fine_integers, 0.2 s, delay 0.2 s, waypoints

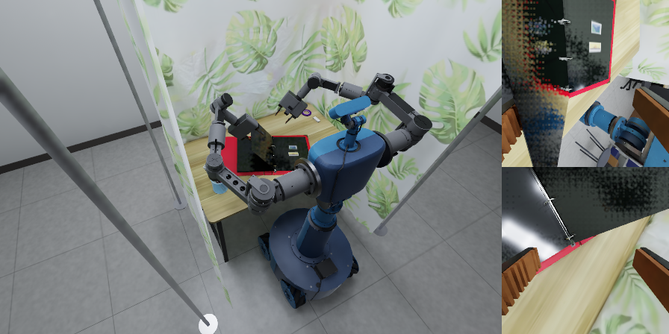R 526 -31 187, 17 50 -85, 72 53 45, 68. L 433 181 202, -23 -65 -72, -29 -66 69, 68. Camera -444 649 1166, 57 -28 -78, -44 -90 0
52551,-3116,18696,-12418,-26984,-8369,6800,43307,18080,20164,23355,-4699,-1385,6784

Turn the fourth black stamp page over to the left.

51704,-4550,17017,-13770,-26046,-7422,6800,43859,19316,18965,23451,-4763,-1297,6800
